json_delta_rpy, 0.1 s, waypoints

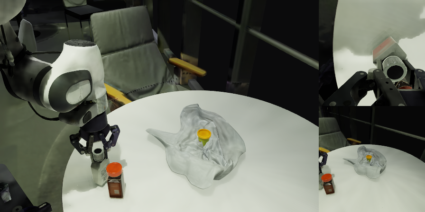R 399 170 107, 0 1 -100, 94 -35 0, 32. Camera 134 -377 648, 58 62 -53, 73 -68 0

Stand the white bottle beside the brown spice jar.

{"arm": {"position": {"x": 5.9, "y": 0.7, "z": -7.7}, "rotation": {"roll": -0.5, "pitch": 0.2, "yaw": 0.1}, "grip": 0.09}}
